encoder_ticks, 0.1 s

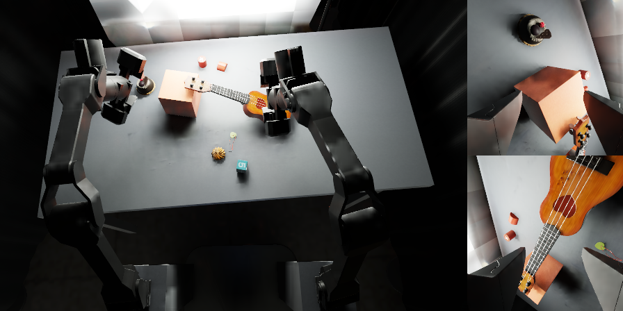R joints 14 113 100 -42 -10 97, 488 -97 165, 49 30 -82, -84 -8 -54, 53. L joints 4 120 108 -45 14 -59, 533 248 164, 55 -21 -81, 68 -44 58, 59. Camera 74 -19 866, 34 1 -94, -2 -100 -2
2208,3339,3182,1568,1933,3155,53,2097,3408,3282,1530,2210,1375,59

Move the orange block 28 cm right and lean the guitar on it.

2223,3448,3286,1546,1907,3347,50,2109,3521,3405,1507,2268,1258,56
